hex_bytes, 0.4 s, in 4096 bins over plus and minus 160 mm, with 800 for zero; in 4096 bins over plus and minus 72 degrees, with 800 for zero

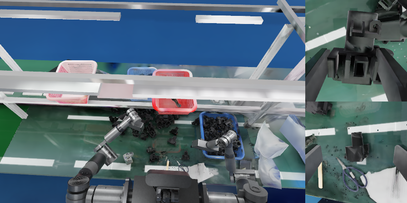R 312 1250 457, -29 93 23, 94 32 -12, 61. L -140 1315 624, 2 100 3, 91 -1 -42, 38. Camera 1424, 0 82 57, 100 0 0

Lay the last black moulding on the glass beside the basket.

8008008008008008003ED802BEE65579B8217B5B63
